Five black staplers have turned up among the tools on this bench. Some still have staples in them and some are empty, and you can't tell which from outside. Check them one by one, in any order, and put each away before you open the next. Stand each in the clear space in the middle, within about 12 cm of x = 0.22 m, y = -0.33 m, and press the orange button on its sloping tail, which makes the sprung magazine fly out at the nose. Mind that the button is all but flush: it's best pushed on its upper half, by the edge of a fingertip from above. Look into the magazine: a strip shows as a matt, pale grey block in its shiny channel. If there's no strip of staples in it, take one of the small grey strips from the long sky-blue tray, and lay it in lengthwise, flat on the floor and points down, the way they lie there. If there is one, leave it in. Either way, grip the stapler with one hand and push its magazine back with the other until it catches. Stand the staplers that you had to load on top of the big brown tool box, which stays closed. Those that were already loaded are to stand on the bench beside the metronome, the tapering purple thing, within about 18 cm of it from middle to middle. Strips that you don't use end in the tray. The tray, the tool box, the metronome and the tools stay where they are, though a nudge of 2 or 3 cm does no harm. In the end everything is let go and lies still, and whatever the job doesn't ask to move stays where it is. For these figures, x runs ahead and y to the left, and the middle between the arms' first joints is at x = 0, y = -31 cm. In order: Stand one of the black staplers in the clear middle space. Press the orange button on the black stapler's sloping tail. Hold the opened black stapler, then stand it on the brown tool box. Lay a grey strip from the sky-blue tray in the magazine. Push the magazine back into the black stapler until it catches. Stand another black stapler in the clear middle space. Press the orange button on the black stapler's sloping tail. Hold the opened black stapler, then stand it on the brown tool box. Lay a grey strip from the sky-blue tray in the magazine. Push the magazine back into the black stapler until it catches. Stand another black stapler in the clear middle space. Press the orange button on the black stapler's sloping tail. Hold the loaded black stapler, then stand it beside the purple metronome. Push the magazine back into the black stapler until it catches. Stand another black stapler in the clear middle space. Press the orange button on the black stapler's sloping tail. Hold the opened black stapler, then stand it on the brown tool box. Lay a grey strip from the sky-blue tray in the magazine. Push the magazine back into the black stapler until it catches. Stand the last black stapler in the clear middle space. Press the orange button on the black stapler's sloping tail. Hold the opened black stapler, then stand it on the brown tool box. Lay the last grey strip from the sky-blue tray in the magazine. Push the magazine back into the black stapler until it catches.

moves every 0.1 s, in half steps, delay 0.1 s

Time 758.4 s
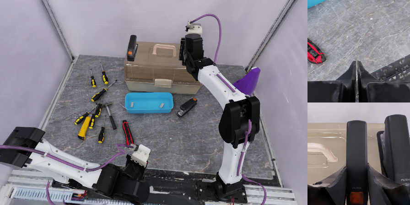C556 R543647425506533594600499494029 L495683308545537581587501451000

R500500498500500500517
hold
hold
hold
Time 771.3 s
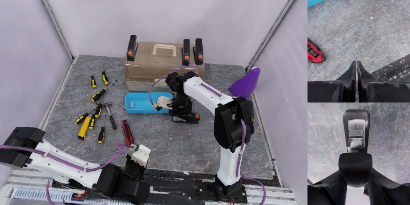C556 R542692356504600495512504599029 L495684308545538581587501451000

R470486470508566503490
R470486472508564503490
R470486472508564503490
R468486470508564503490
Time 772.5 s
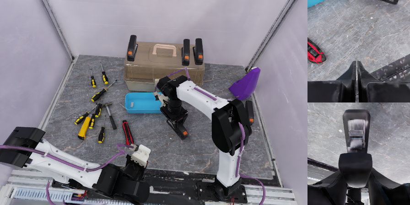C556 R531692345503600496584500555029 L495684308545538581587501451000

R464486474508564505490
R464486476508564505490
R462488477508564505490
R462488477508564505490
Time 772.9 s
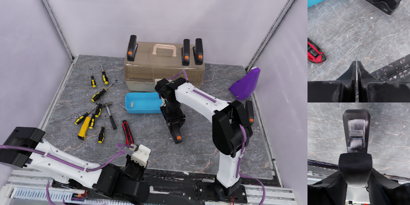C556 R527692341503600496596498529029 L495684308545538581587501451000

R462488477506564506490
R462488477506564506490
R464490478506564506490
R464492476508564505490
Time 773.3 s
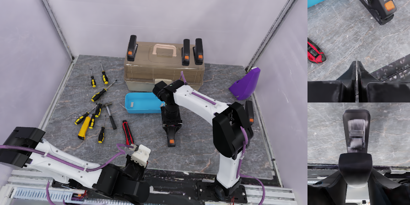C556 R523692337503600496600497501029 L495684308545538581587501451000

R464498476508564505490
R462502478508564505490
R463518482508560505490
R467530488508554505490
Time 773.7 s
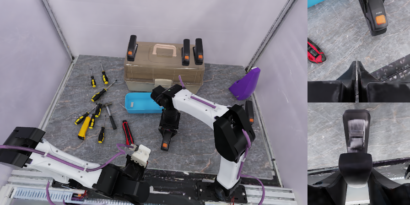C556 R519693333504600496596495473029 L495684308545538581587501451000

R471532492509546507490
R476528500509532507490
R478522505509520509490
R483518509509510509490
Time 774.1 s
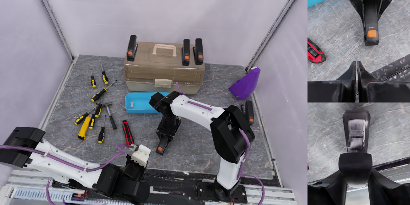C556 R517699331504600496589494454029 L495684308545538581587501451000

R486518505507506508490
R488518503506504506490
R490518503504502506490
R490520501504502506490
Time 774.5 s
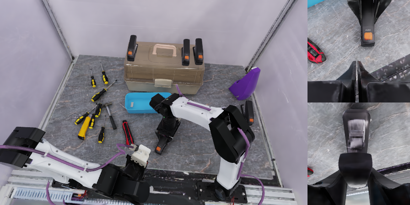C556 R516702331502600497587497451029 L495684308545538581587501451000

R492520501
R492516501
R492512501
R492510501
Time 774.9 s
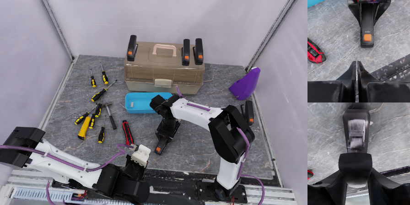C556 R516703331502600498587498451029 L495684308545538581587501451000

R494510498
R496510496
R496510496
R496506496
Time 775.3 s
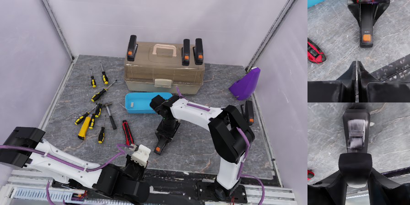C556 R516704332501600499587498451029 L495684308545538581587501451000

R494502498
R496502498
hold
hold
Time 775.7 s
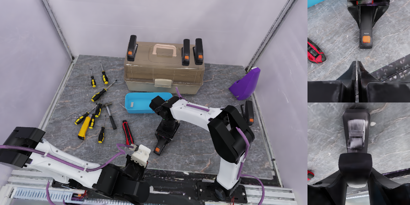C556 R515705331500600499587499451029 L495684308545538581587501451000

hold
hold
R500498500500500500532 L504502504
R500498500500500500532 L509506507
R500498500500500500530 L513508511
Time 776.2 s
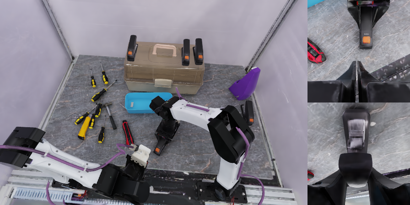C556 R515705331500600499587499451043 L495684308545538581587501451000

L515510513
R502482502 L517512515
R502464504 L517516513
R500446504 L519518515
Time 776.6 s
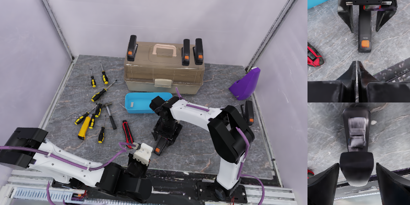C556 R515705331500600498587499451060 L498684310544537581588501452000

R498428506 L521522517
R501408510 L521522519
R507394510 L521522519
R511402507 L519516513
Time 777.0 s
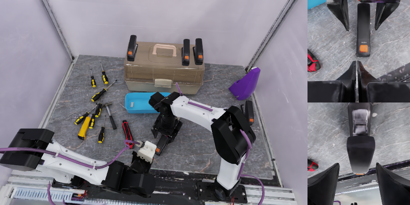C556 R514697332499600498587500451060 L501686313544537582588501452000

R530432528502500496500 L517514509
R547464547504498494500 L515512507
R561484570503498492500 L515514509
R564496582507496491500 L513514509
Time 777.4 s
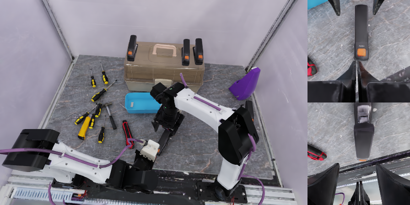C556 R515688337498600500586502449060 L503688315544537582588501452000

R556506580507492489500 L511512509
R551508569507490489500 L509510507
R542506561507490491500 L508508505
R531502548508492493500 L506508504
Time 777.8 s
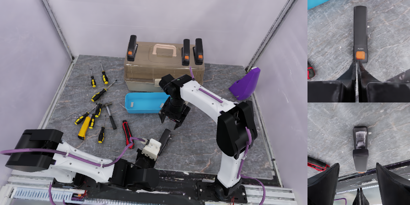C556 R522689347500600502585501448060 L504688316544537581588501452000

R527500544508492493500 L506510504
R525500542508492493500 L506508506
R523500541508494493500 L506508506
R525500538506494494500 L504508506
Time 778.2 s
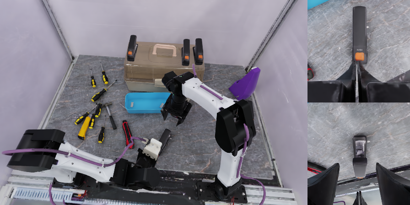C556 R525689351501600503586500449060 L505689316544538581588501452000

R525500536506496494500 L506506504
R523500537506496494500 L506506504
R522500535506496494500 L506506504
R522498533506496494500 L506506504
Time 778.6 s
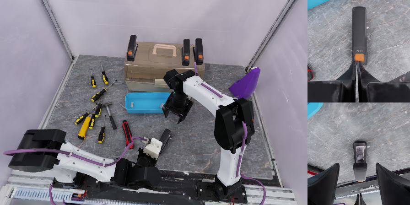C556 R527690354502600503586500449060 L505689317544538581588502452000

R520498527506494494500 L504504504
R517498521506494496500 L504504502
R515498517506496496500 L504504502
R513498517504496496500 L504504502
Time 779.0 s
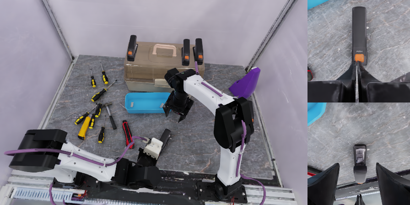C556 R528690356502600504586500450060 L506690317544538581587502452000

R515498515504496496500 L502504502
R515498515504496496500 L500504500
R513498515504498496500 L498504500
R507498512 L496504500
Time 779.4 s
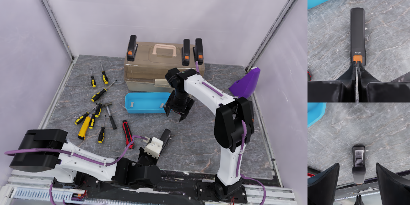C556 R529690356503600505587500450060 L506690317545538581587501451000

R502498506 L498504500
hold
hold
hold
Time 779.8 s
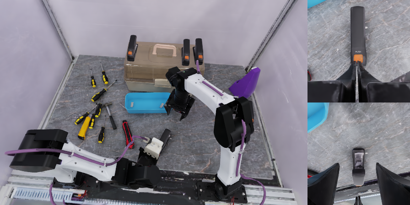C556 R529690358504600506587499451060 L506690317545538581587501451000

hold
L509502511
L518506525
L520514527
L523516520
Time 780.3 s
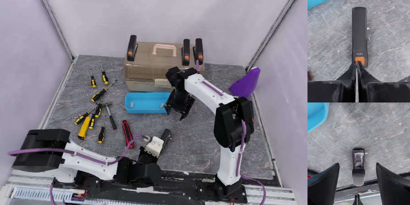C556 R529690358504600506587499451060 L506692320544539581588502452000

L522514506
L518514501500502494500
L510516497
L504520498
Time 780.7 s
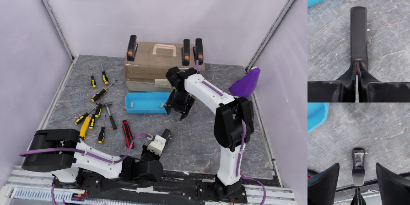C556 R529690358504600506587499451060 L508695321544539581587503452000

L498522494
L491526491
L491522491
L489522491
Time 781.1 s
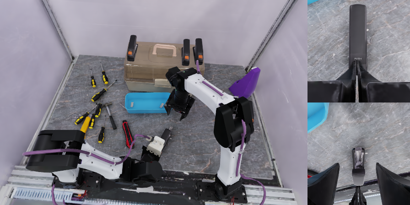C556 R529690358504600506587499451060 L509697322545536582588499452000

L487522493499502508500
L487522493499502508500
L487522491499502510500
L487522491497502510500
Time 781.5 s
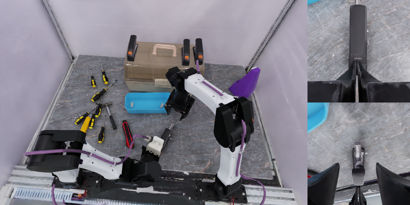C556 R529690358504600506587499451060 L509697322545535582588498452000

L487502485499502510500
L485480479499502510500
L486458475499502510500
L491432479
